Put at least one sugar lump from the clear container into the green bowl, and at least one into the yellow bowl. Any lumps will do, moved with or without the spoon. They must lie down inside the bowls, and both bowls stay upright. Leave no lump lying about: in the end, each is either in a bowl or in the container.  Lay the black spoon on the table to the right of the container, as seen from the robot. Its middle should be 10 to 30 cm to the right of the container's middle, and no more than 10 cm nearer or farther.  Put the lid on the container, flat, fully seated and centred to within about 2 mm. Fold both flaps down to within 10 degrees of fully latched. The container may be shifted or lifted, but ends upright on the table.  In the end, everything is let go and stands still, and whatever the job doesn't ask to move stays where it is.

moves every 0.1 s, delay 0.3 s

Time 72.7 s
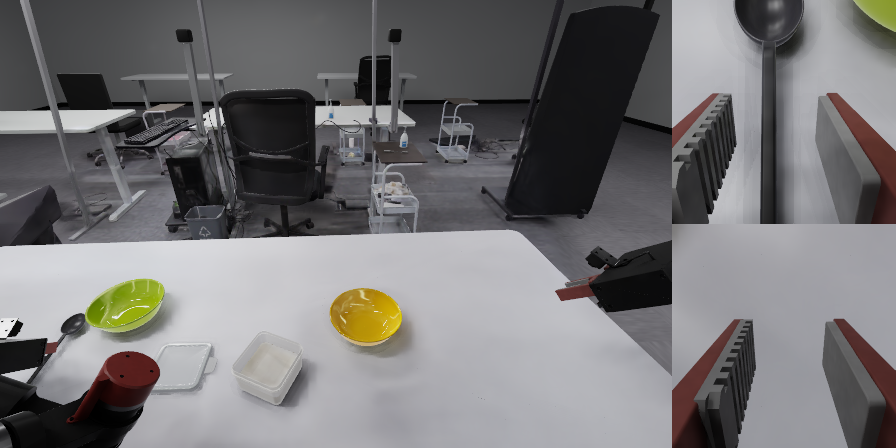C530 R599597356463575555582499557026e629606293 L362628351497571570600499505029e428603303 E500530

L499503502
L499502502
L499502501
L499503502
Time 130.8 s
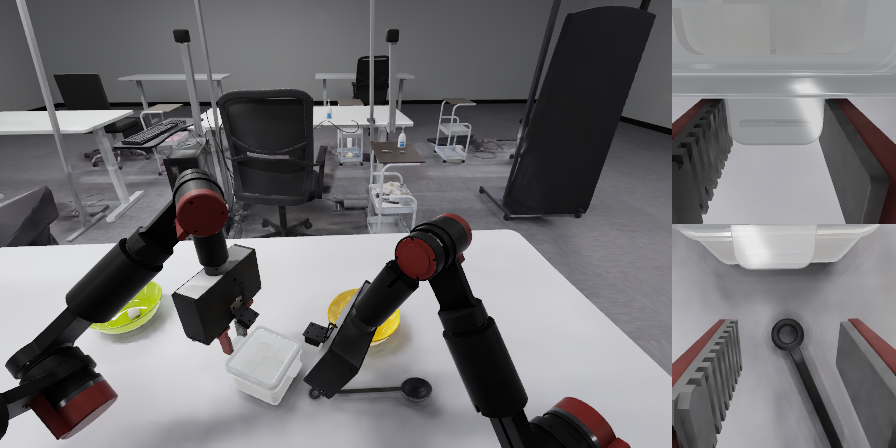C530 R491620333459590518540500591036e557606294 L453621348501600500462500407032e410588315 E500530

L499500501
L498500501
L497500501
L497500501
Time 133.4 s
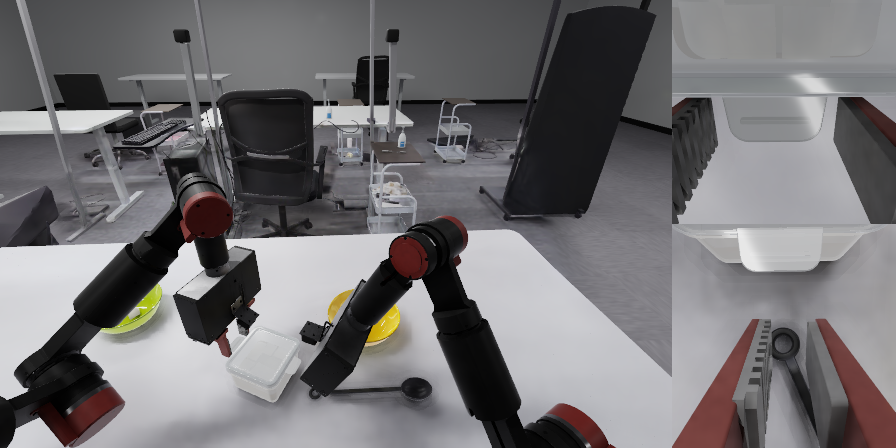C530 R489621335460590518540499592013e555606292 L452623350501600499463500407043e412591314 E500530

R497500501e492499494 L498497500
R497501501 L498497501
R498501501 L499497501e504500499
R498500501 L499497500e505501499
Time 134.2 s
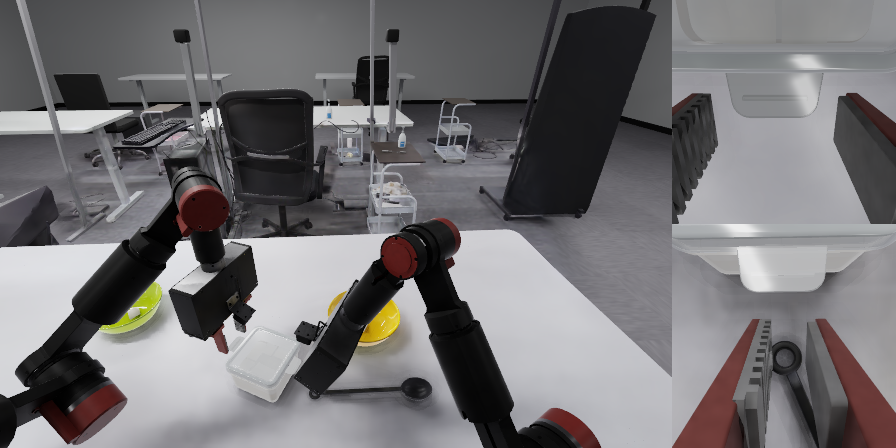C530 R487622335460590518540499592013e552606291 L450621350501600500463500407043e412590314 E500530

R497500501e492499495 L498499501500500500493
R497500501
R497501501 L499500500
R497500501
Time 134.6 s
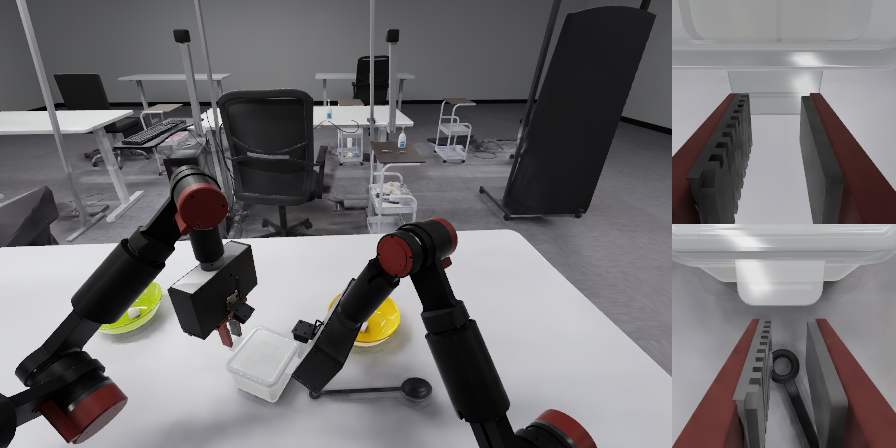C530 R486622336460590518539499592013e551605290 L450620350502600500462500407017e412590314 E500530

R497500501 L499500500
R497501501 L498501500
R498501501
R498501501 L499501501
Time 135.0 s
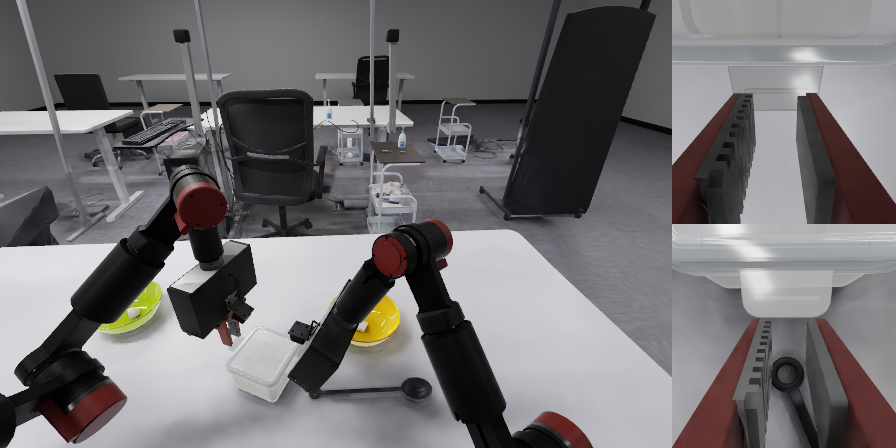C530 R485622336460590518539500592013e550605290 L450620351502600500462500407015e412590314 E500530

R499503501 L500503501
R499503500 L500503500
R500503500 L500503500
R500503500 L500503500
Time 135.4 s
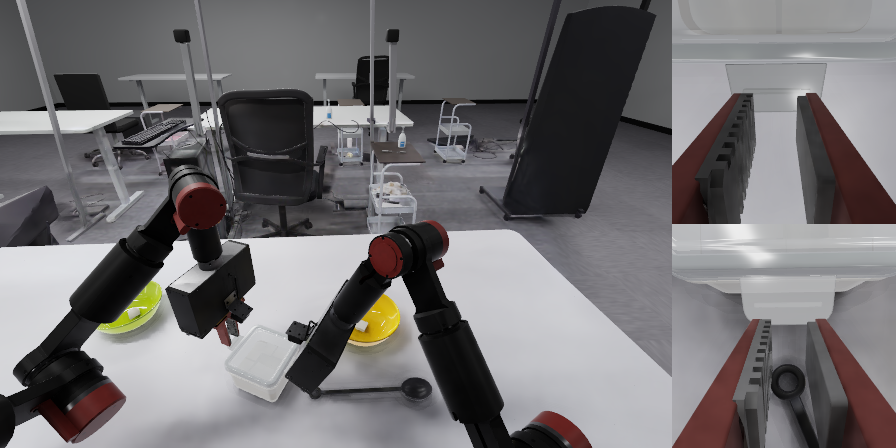C530 R484623336460590518539500592013e549605289 L449620351501600500462500407015e412590314 E500530

R500503500 L499503500
R500503500 L499503500
R500503501e496501496 L500503500
R499503501e496501496 L501503500
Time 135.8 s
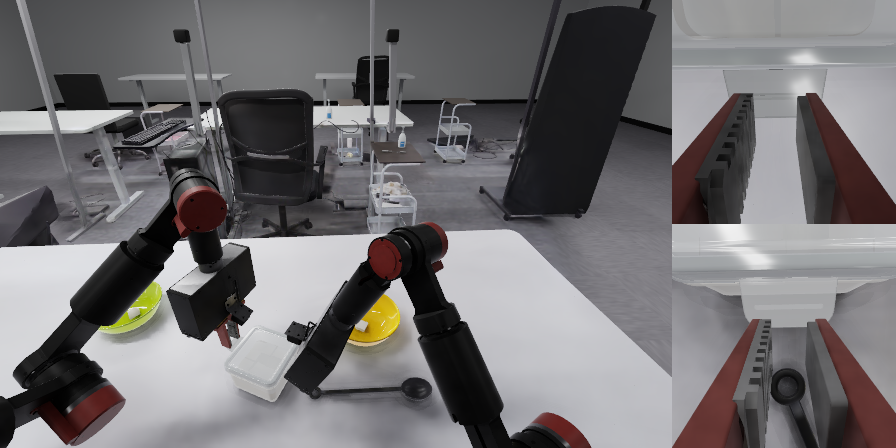C530 R483623337459590518539500592013e549605289 L449622351501600499462500407015e412591314 E500530

R499504500 L501503499
R500503500 L500502499
R500502501 L501502500
R499503501 L502503500
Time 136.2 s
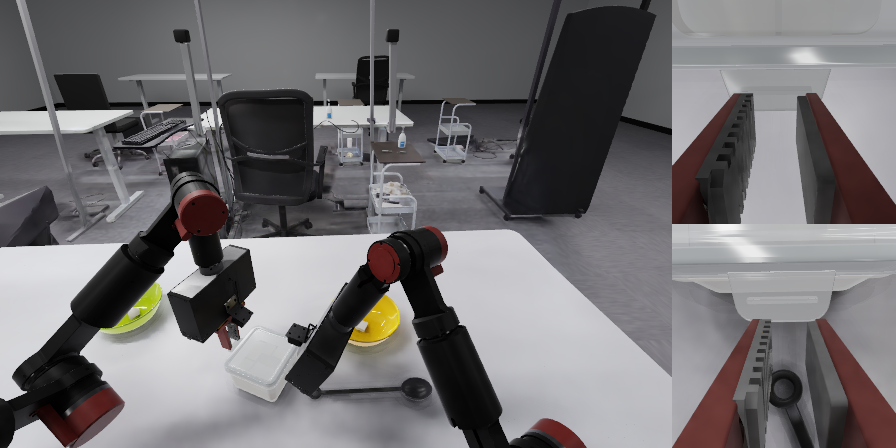C530 R483625337460590518539499592013e549606288 L449623351501600499463500407015e411592313 E500530

R498503501 L502503499
R498502500 L501502499
R498502500 L502502499
R498502501 L502502499
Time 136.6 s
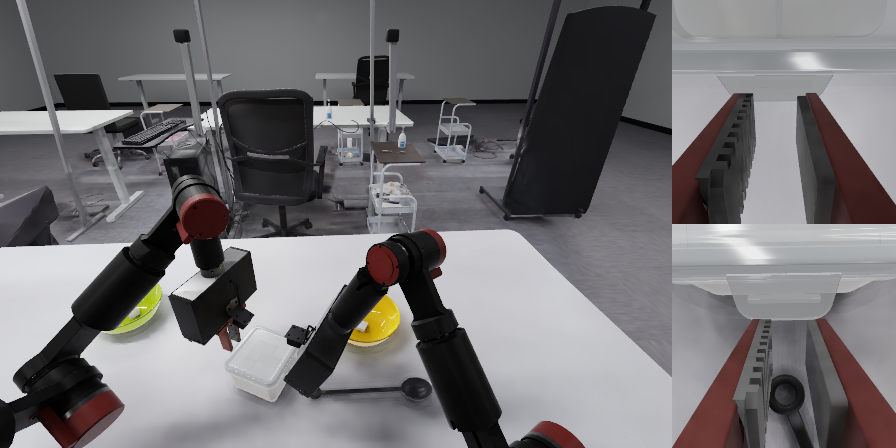C530 R483626337459590518539499592013e549606288 L450624351501600500463500407015e411592313 E500530

R498501501 L502501499
R497501501 L503501499
R497501502 L503501499
R498500501 L502500500
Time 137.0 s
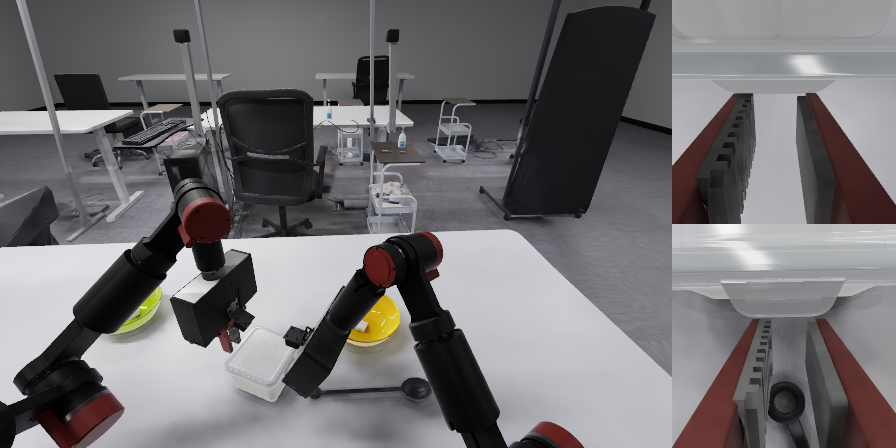C530 R482627337460590518540500592013e548607287 L450625351501600500463500407015e411593313 E500530

R498500500 L502500499
R497500501 L503500499
R498500501 L502500499
R498500501 L502499499
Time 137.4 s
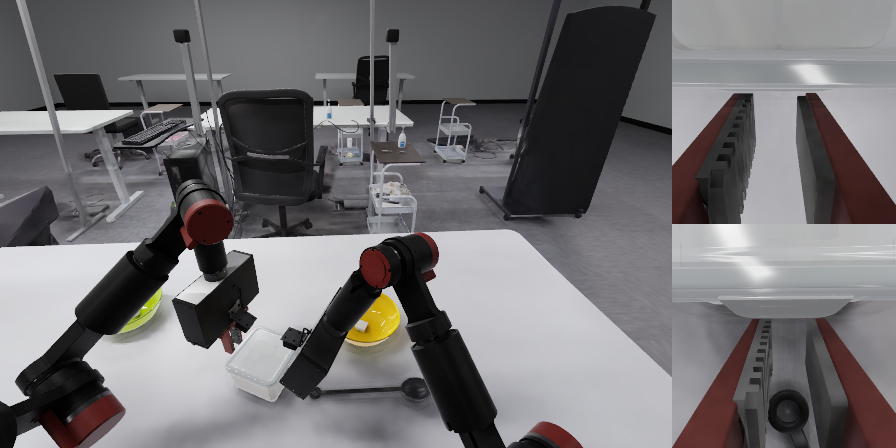C530 R481628338460590517539500592013e548606287 L451625350501600500463500407015e412593313 E500530

R497500502 L503500499
R498499501 L503500499
R498499501 L503500499
R497500502 L504500499
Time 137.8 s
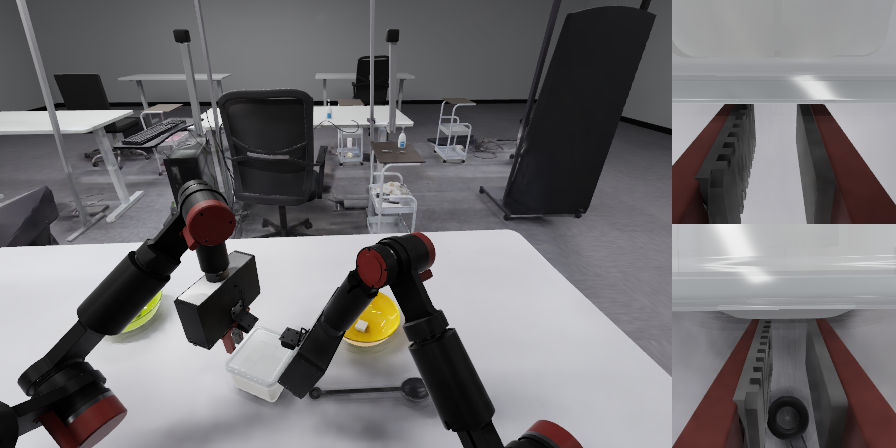C530 R481628338460590517539500592013e548606287 L451625350500600500463500407015e413593313 E500530

R500500500 L500500500
R500500500 L500500500
hold
hold
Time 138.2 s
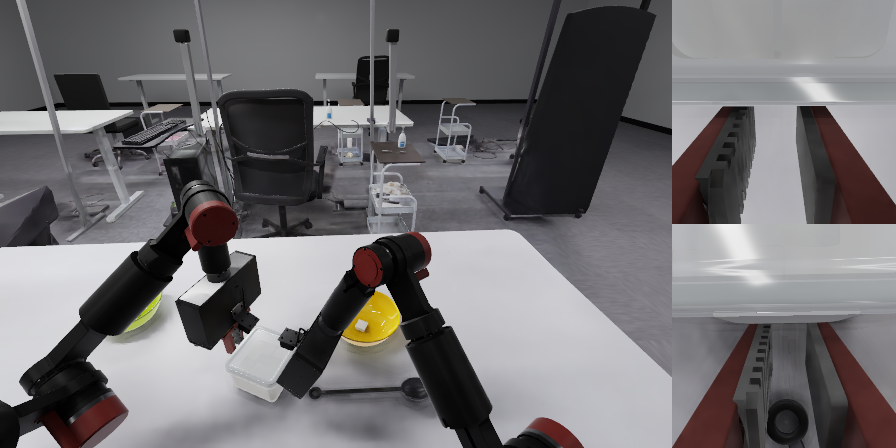C530 R480629338461591517539500592013e547605288 L451625350500600500464500407015e413593313 E500530

R503497499 L498497501
R507493498 L494494503
R510485496501500503537 L490485504498500494535
R512478495502500507537 L488477505495500488535
R512476495503500508528 L487475505494500486525
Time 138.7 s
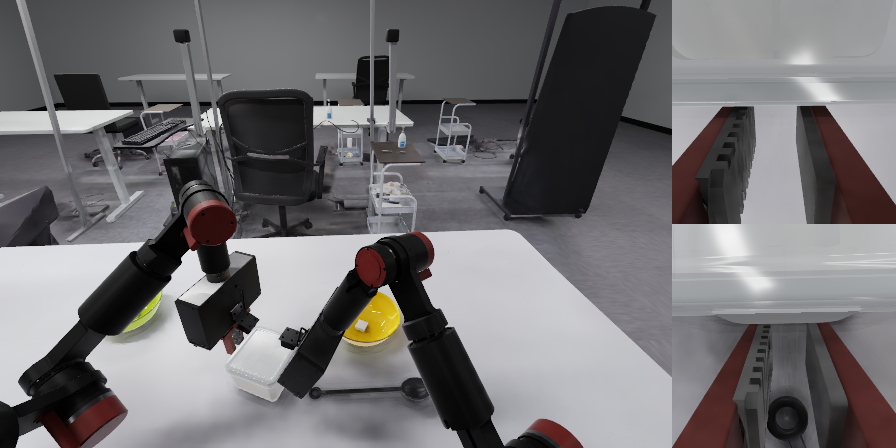C530 R481628338460590517539500592013e548606288 L451625350501600499463500407015e412593313 E500530

R513476495503500508515 L488475505495499486513
R513475495504500508500 L488475505495499486500
R513476495504500508500 L487475505494500486500
R513476495503500508500 L487475505494500486500
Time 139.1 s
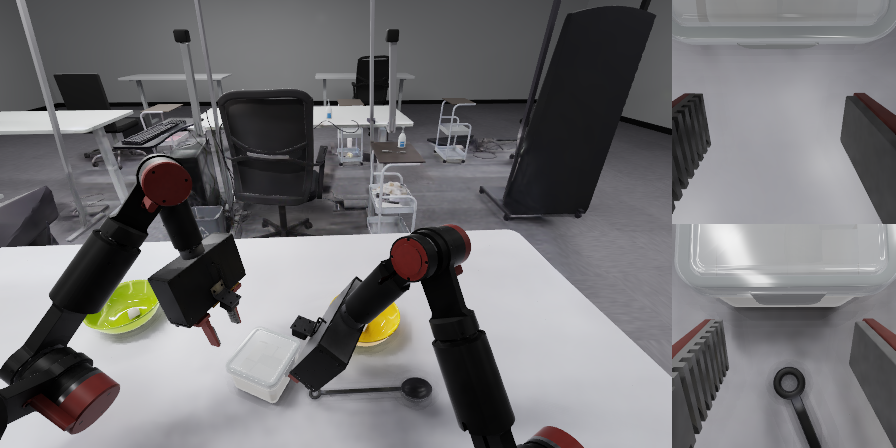C530 R485617335451585521539500592048e550608287 L447616352518598493462500407049e407589314 E500530

R513476495503500508500 L488474506495500486500
R507486497502500504500 L493485503497500492500
R501497500 L498497501
hold
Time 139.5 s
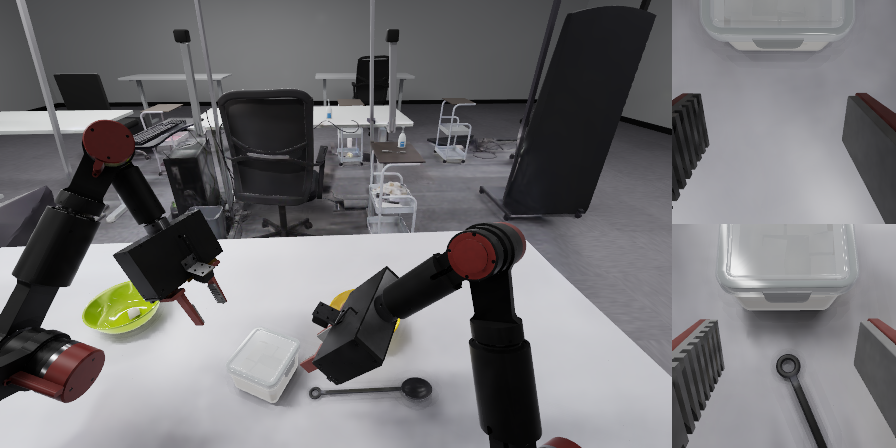C530 R491606333441577525539500592050e552610287 L442606354538591484462499407050e401584316 E500530

hold
hold
hold
hold
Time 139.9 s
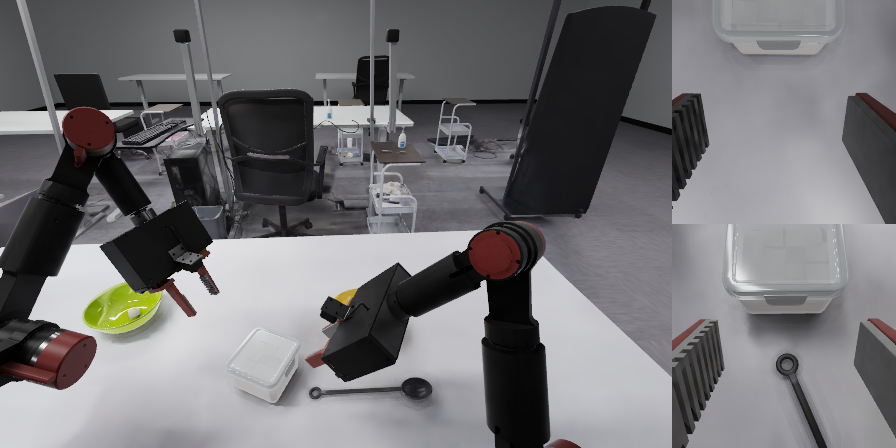C530 R492604333439575526539500592050e552610287 L440603355542589483463500407050e399581316 E500530

hold
hold
hold
hold
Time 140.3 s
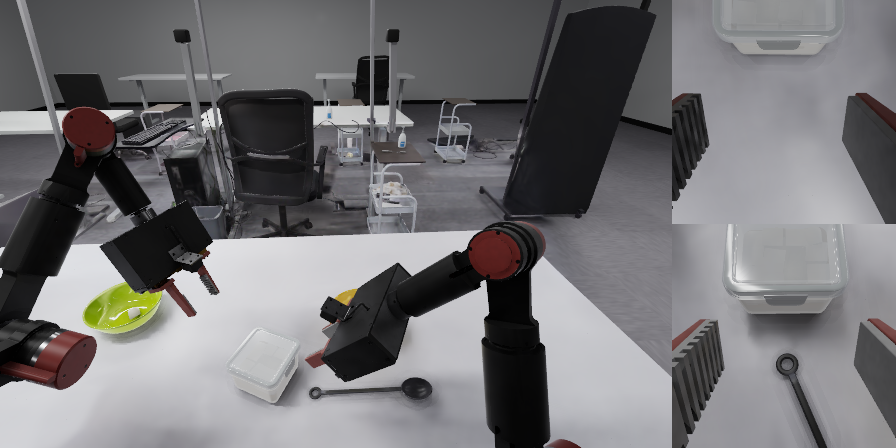C530 R492604333439575526539500592050e552610287 L440603355542589483463500407050e399581316 E500530

hold
hold
hold
hold
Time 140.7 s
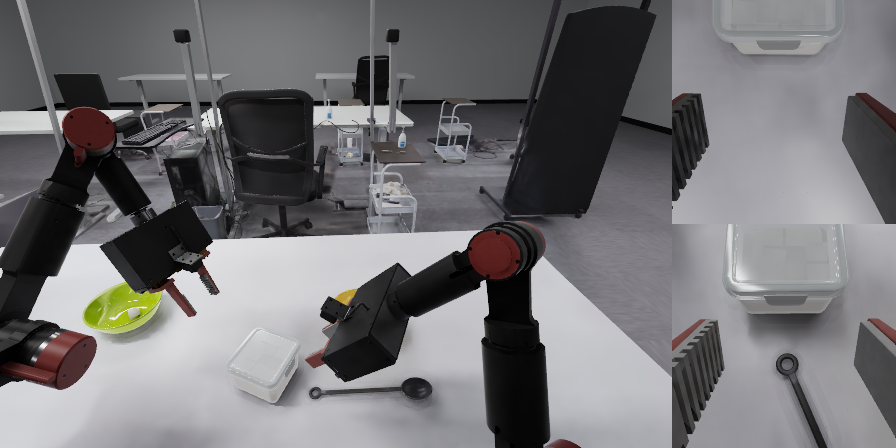C530 R492604333439575526539500592050e552610287 L440603355542589483463500407050e399581316 E500530

done
